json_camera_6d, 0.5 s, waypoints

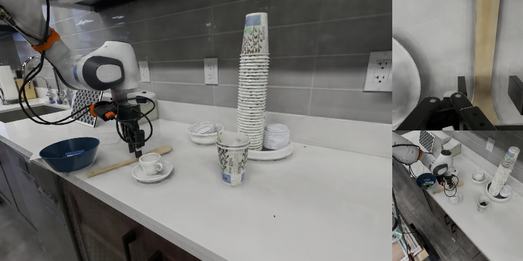R -207 73 740, 5 94 34, -61 -24 75, 47. Camera 332, -5 -94 -33
{"arm": {"position": [-0.207, 0.073, 0.740], "rotation": [-0.787, 0.244, -0.566, -0.615, -0.237, 0.753], "gripper": 0.047}}

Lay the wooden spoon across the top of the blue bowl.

{"arm": {"position": [-0.207, 0.090, 0.745], "rotation": [-0.787, 0.242, -0.567, -0.615, -0.237, 0.752], "gripper": 0.040}}
